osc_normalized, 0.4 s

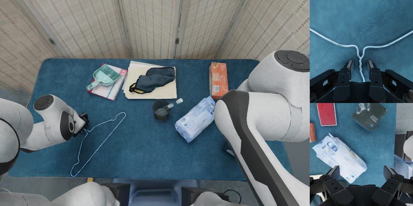R 322 -256 292, -4 1 -100, -100 3 4, 85. L 340 399 20, 0 -1 -100, -85 53 0, 28. Camera 119 -10 873, 41 3 -91, 5 -100 -2

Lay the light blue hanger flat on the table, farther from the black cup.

[0.000, 0.000, 0.000, 0.000, 0.000, 0.000, -1.00, 0.000, 0.005, 0.001, 0.008, 0.002, -0.011, 0.99]
